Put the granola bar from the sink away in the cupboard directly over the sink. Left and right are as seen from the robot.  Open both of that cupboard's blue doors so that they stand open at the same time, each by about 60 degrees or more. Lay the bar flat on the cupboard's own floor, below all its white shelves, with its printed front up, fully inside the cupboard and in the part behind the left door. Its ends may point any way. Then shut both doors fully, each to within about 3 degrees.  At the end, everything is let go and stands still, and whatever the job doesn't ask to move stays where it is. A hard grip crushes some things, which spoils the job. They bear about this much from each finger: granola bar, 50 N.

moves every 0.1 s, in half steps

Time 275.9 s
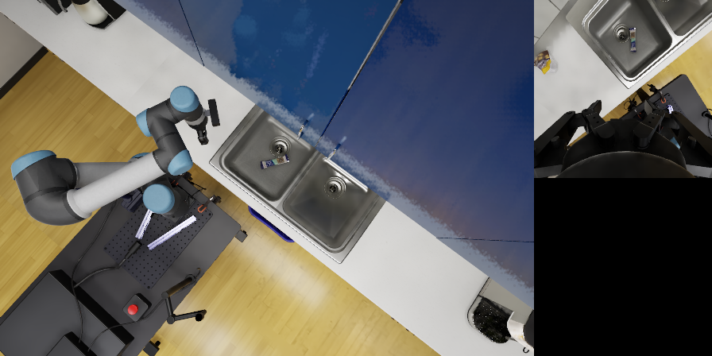C581 R439782339500600501520501402085

R514498497499500492460
R530496493501498485460
R565492486498496465462
R590490479497494452476
R621486470495494434490
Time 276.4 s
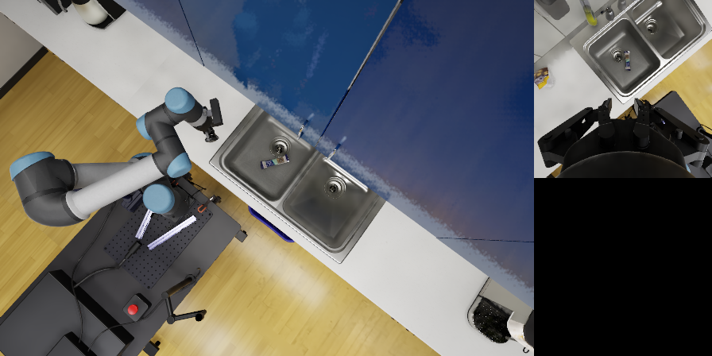C581 R453780337524597500522494403045

R636482464494494427500
R640478463492498426500
R634476463489500430500
R621476464489504436500
R615478464489504440500
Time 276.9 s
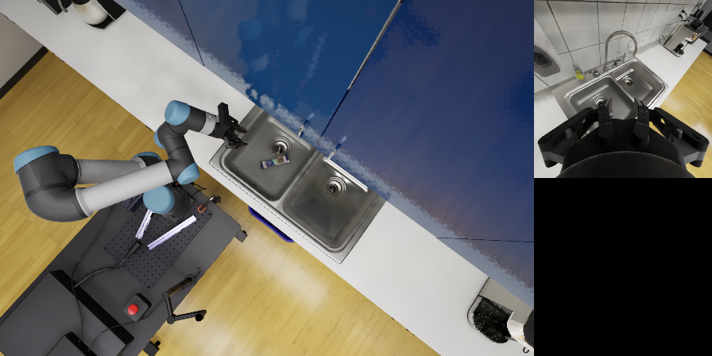C581 R484773329573568495514477404045

R606478463491506446500
R599478463489506448500
R595476463490510450500
R596474465490510450500
R598472464491512448500
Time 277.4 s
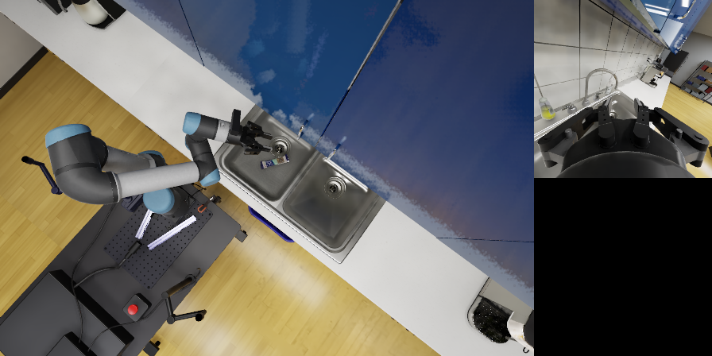C581 R507766321594531486496468405045

R598468464491512446500
R599464463491514441500
R601462462490514440500
R602462460492516433500
R602462458490518427500
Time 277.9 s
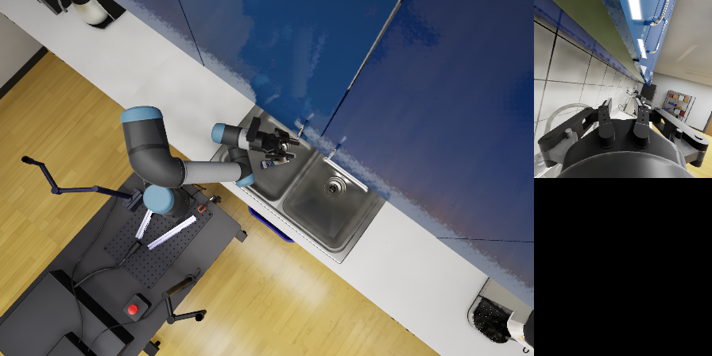C581 R530756313595481474469471409045

R594466461490518422500
R590468460488518421500
R580472462488518421500
R573472462486518422500
R559470470487516430500
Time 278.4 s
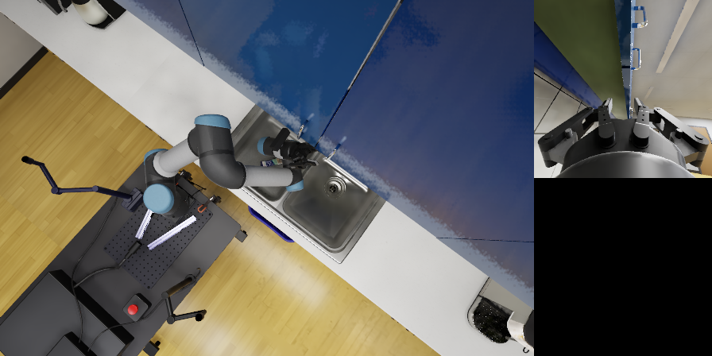C581 R549748304560427467444492417045

R550468473487514441500
R529466485491510465500
R514468493494504485500
R504480499
R502490499
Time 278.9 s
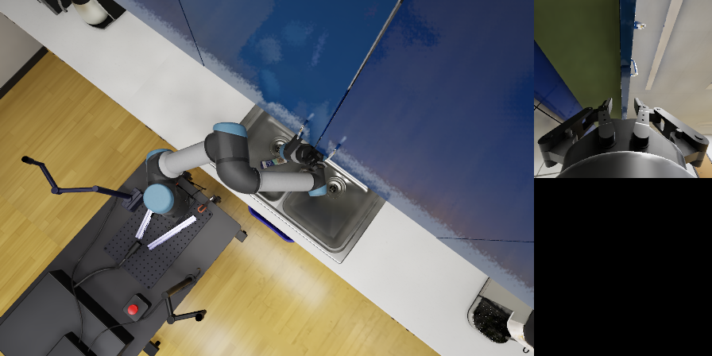C581 R554741302541414469439500421045

hold
hold
R496482495
R491466493
R491444493500500500495
R495434498500500500495
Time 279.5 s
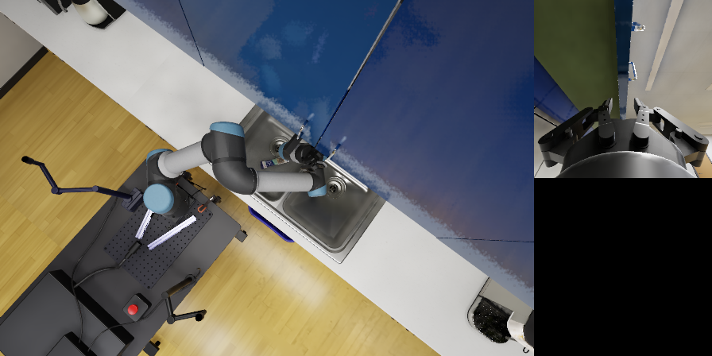C581 R552735301541414469439500421042

R500436500500500500482
R500446500500500500486
R493470492500498500485
R486486486500496500500
R476498469499490498500
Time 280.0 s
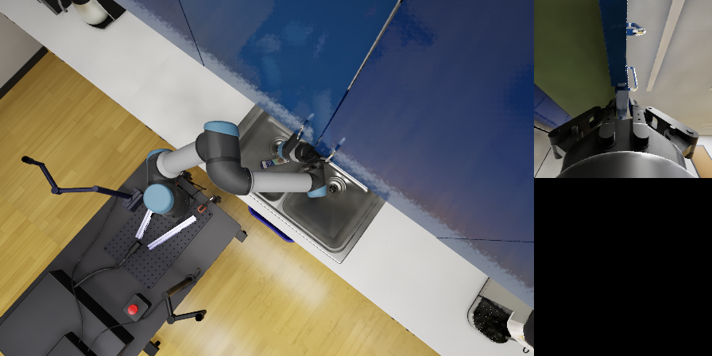C581 R551727299541414470441500420024

R467496457499484498500
R454496434499476496500
R447496421499472496500
R443498398498468494500
R440498386498464494500
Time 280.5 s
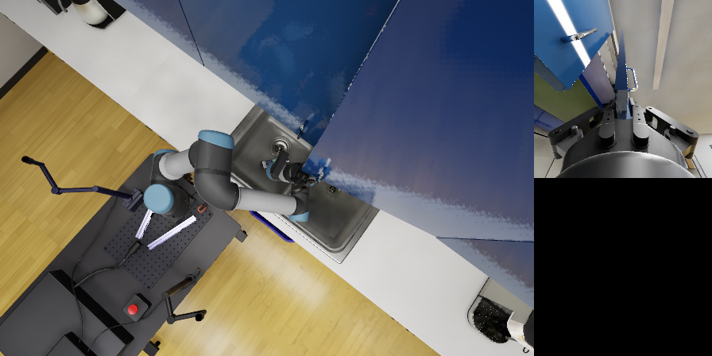C581 R541727282544413480458500409024

R446498371497460492500
R451498369497460492500
R462498363497460492500
R467500361500458494500
R478500359500458494500
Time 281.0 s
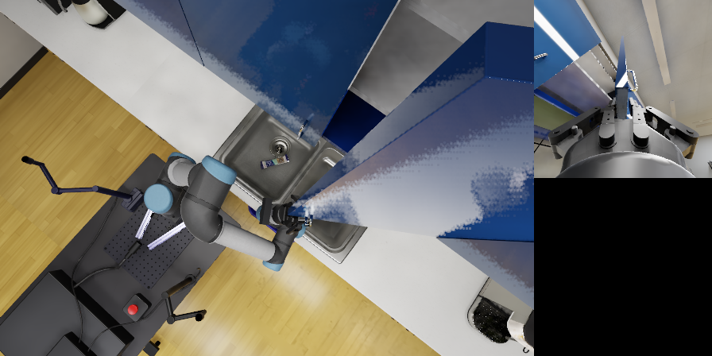C581 R531726251543410495490500401024

R486500358500458494500
R498500358500460494500
R507502357502460493500
R519504361502460493500
R526504362502460493500
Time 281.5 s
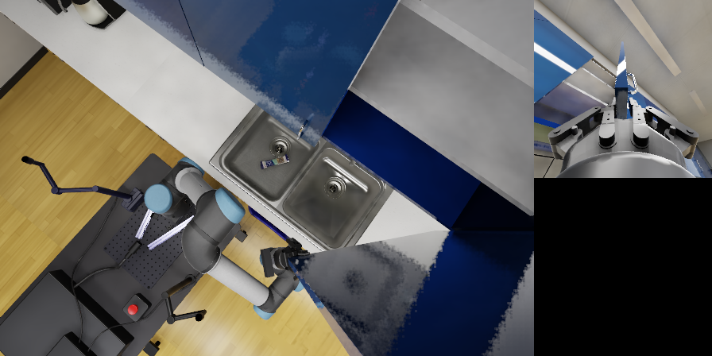C581 R532725219537407508522500402024

R531504377502464495500
R534506389503468497500
R532506414503474497500
R529506429501478497500
R522506451502486499500
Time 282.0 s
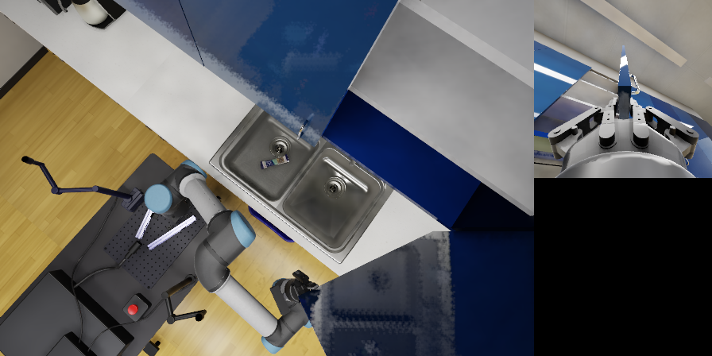C581 R538725199531406515542499409024

R517508464503490501500
R508506482
R505506492
R503506497
R503504497
R501504497
R501504497
R501504497
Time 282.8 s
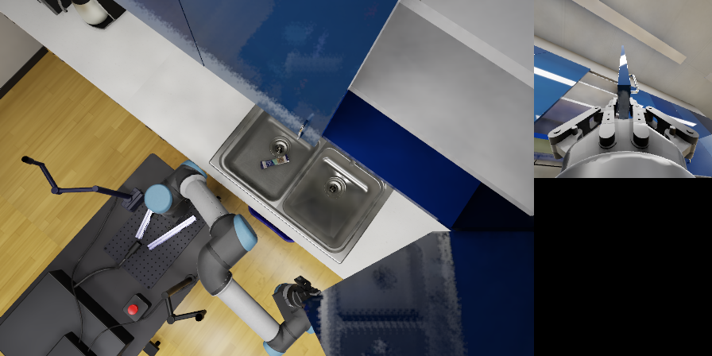C581 R540726195530406515546500411024

hold
hold
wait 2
R499516498500500500521
R500532500500500500521
R500570500499500498520
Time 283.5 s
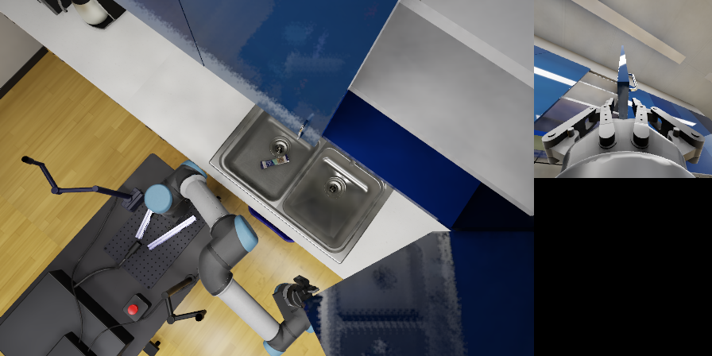C581 R540730195530406515546500411041

R499596503499500498508
R487588558493512488500
R476558613489522476500
R467526657486532467500
R461512660485530465500
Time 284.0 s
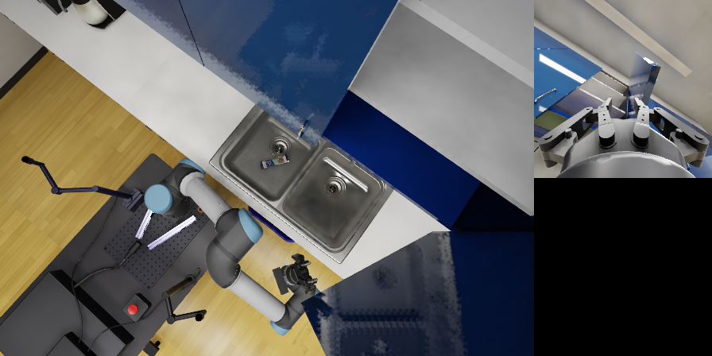C581 R537745211521404518535491407045

R458502663487532464500
R457500661487530466500
R455498662492530467500
R453498660492528467500
R451498661496528465500
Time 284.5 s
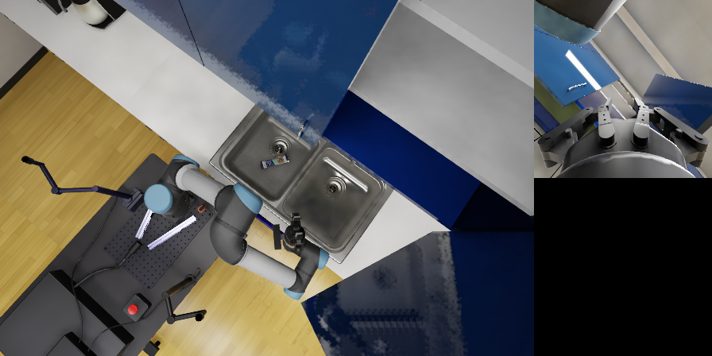C581 R526746250498403524505476403045

R450500659496528465500
R448500658498528465500
R447500656498526467500
R445500657500526466500
R446502659501526468500
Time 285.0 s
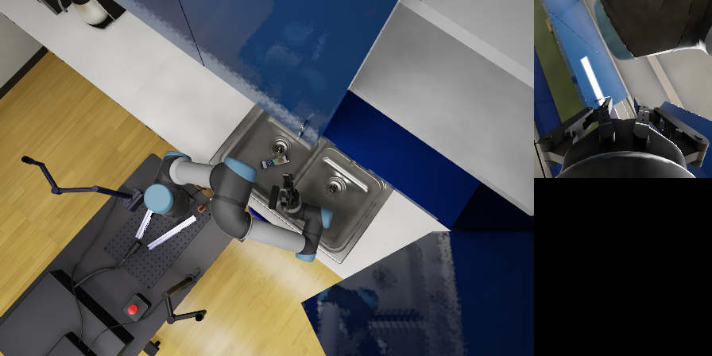C581 R515748286478406527478478405045

R443502658501528468500
R443502658502528470500
R441502656503528469500
R441502656503526469500
R438500655503526469500
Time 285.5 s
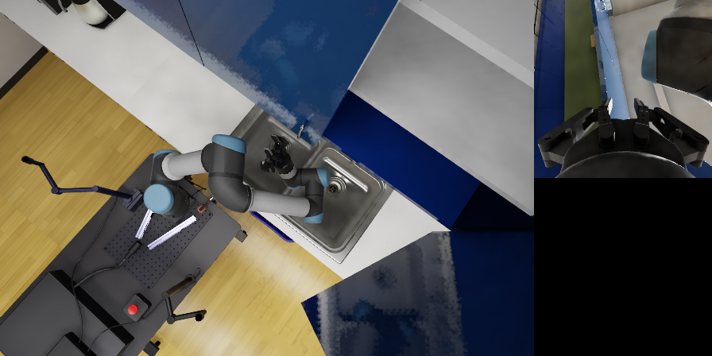C581 R503749321464412531454488412045

R436498654503528469500
R442480637504524471500
R446462620505522473500
R468432569503512484500
R483414530502506493500
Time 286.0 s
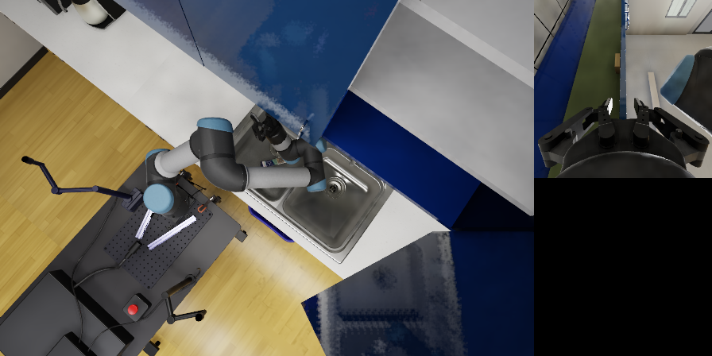C581 R493744347454419536439500421045

R496412501499500498495
R494420502501500497495
R494438502499500498481
R494448502499500498486
R494470500499500498487
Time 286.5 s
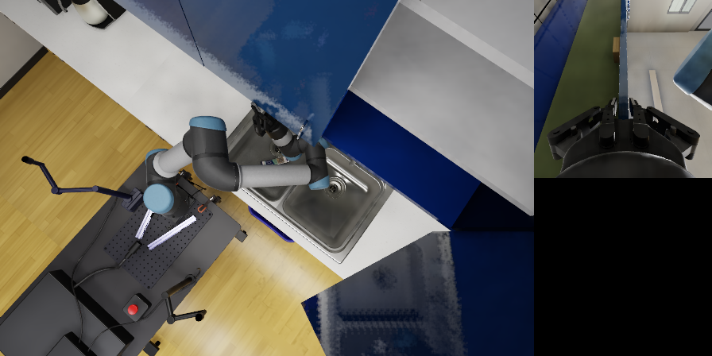C581 R493728347454419536439499421026

R494484500
R494492500
R496494501
R496494501
R496496501
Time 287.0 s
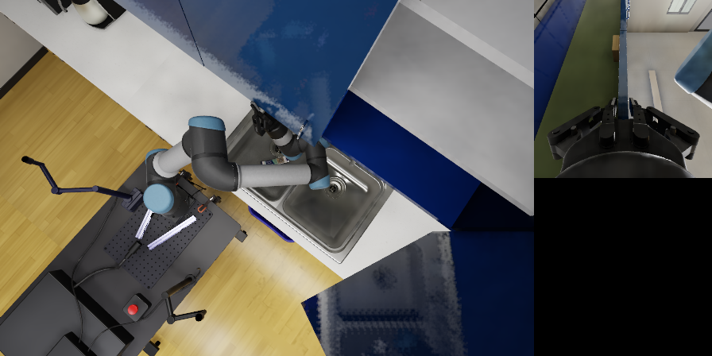C581 R493727347454419536439500421026

R496498501
hold
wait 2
R496500495500504500500
R494500489500506500500
R486500480499514498500
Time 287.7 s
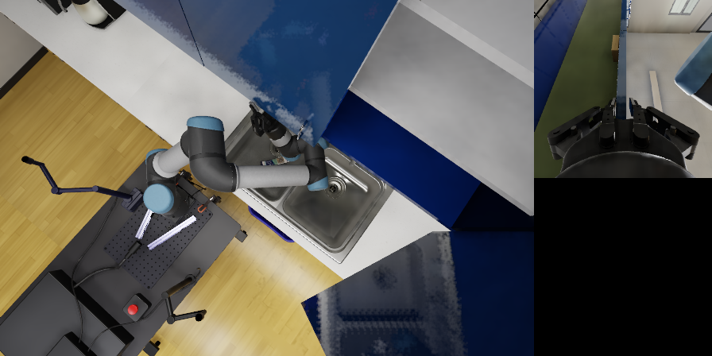C581 R492726346455419537437500422026

R480500475499518498500
R470500464499526498500
R464500460500528500500
R452500452499536498500
R445500450499540498500
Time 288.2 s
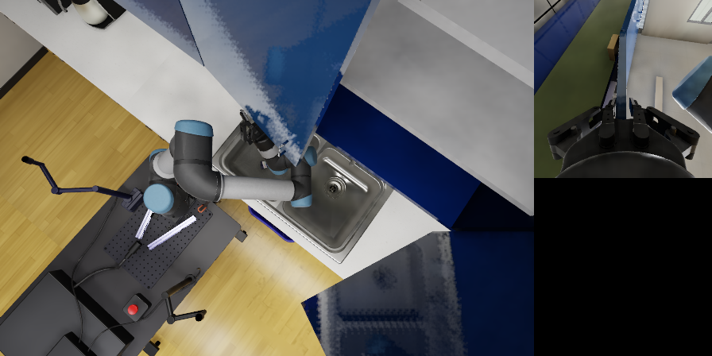C581 R484726337464419547422500438026

R434502450499546498500
R429502452499546498500
R425500458499548498500
R421500461497548499500
R421500470498548501500
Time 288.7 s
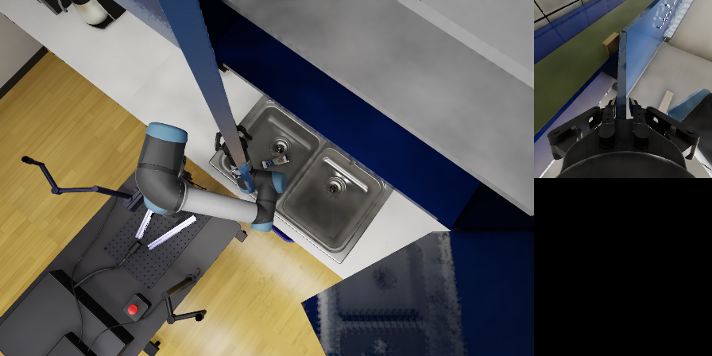C581 R467726328483420558404499471026

R417500473497548499500
R419500483499546498500
R419500488499544498500
R430502494500538500500
R437500498498536501500
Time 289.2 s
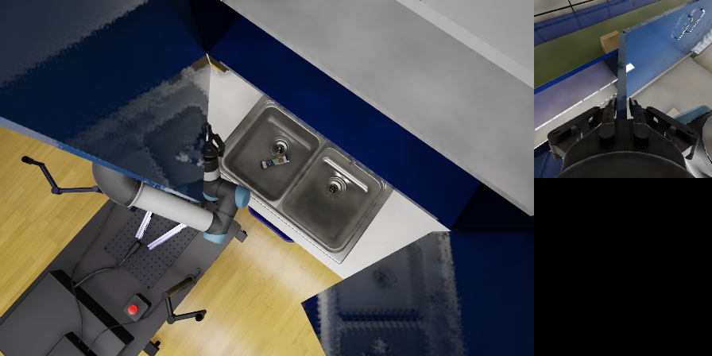C581 R449726325503421561400500505026

R453500500498528501500
R460500502500524500500
R475500501500516500500
R483500500500512500500
R494500500
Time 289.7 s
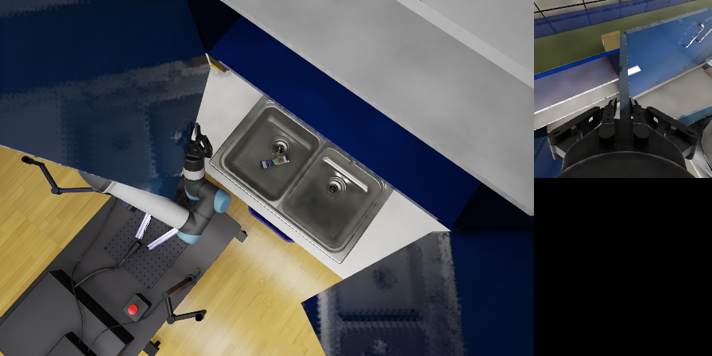C581 R441726325512421561402501520026

hold
hold
R503500497
R503500497
hold
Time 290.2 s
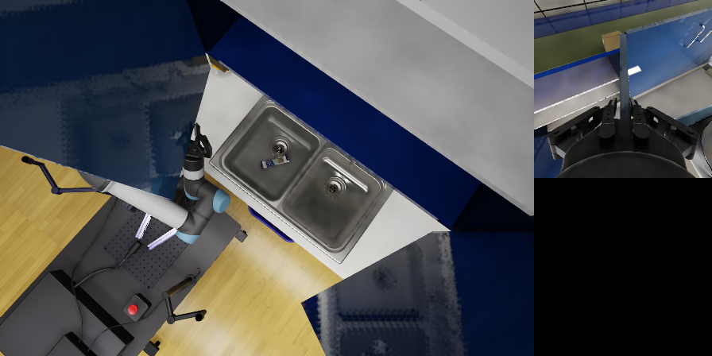C581 R441726325512421561402500520026

hold
hold
R502516499500500500519
R500530500500500500519
R500568500500500500518
R500594500500500500506
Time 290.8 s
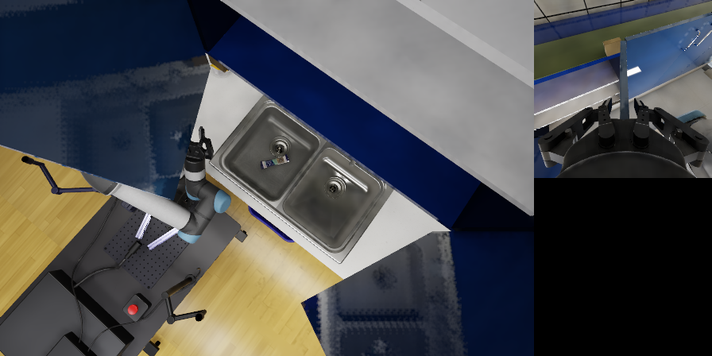C581 R441734325512421561402500520045

R523578551489506517500
R543540604478514534500
R549514631467516542500
R543516621465512543500
R534522603464508541500
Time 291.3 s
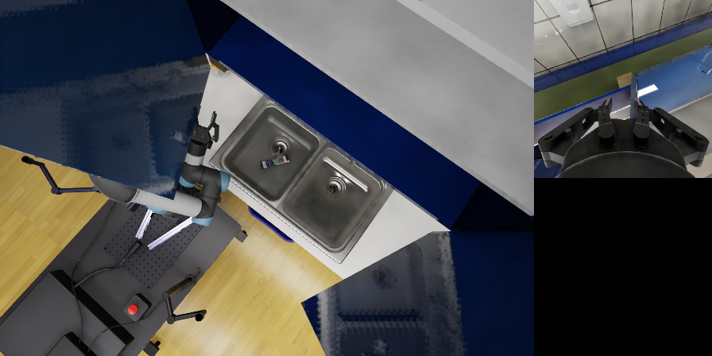C581 R450742344535438570407482530045

R527532597466504540500
R522544583465506539500
R519554580465506537500
R514566574459510534500
R509572571458508531500
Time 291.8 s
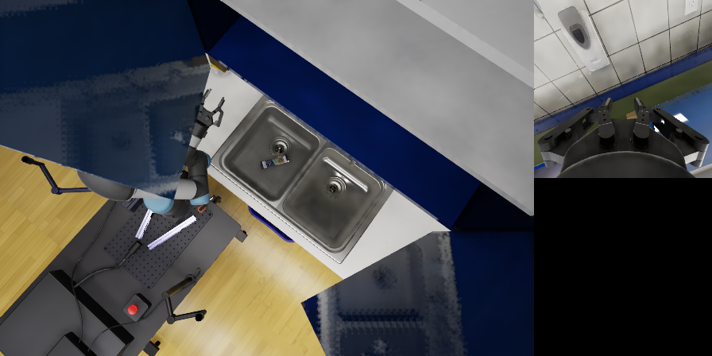C581 R456755365555478581419463545045

R501580561450510527500
R497584556446510526500
R490590547438510523500
R487592541436508522500
R484594532429506522500
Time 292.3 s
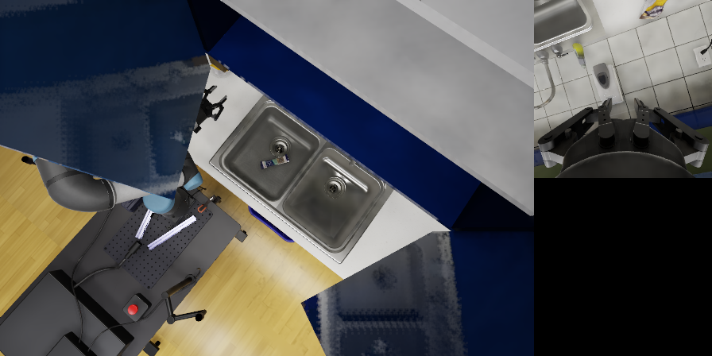C581 R455777377561529574431473567045

R483594528425504523500
R477588519421502523500
R476584515420500521500
R474580510418500520500
R475580507420500519500
